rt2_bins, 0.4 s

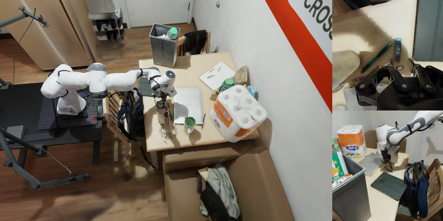R 703 -37 62, -14 3 -99, 24 97 -1, 40. Camera 608 -884 1504, 6 46 -89, 99 -13 1

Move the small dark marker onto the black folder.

0 128 128 128 128 129 128 139
